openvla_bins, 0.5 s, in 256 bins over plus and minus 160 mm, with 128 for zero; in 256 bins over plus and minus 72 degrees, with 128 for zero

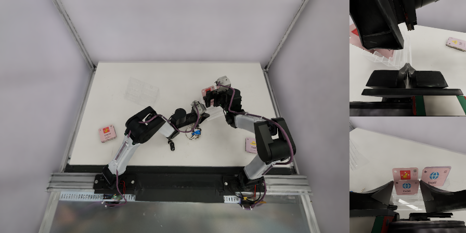R 199 -117 1023, -39 -61 69, 92 -34 21, 78. L 181 -8 1043, 91 -32 26, 41 80 -44, 0. Camera 941, -1 -50 -87

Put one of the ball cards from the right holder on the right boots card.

131 99 86 122 130 131 206 128 128 128 128 128 128 0
